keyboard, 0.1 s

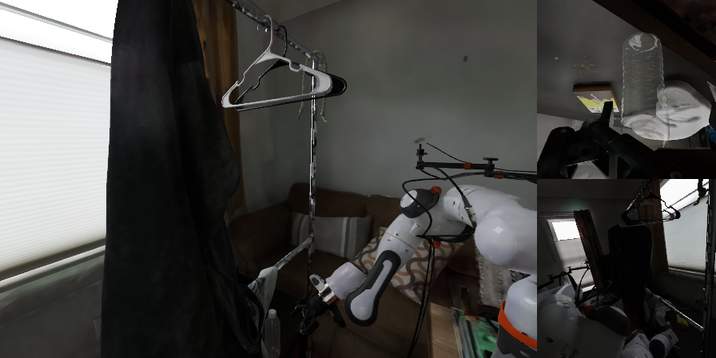R 90 715 739, -72 70 -3, 4 0 -100, 89. Camera 854, 0 17 99, 100 1 0

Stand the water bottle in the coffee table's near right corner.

> a12 f3 x1
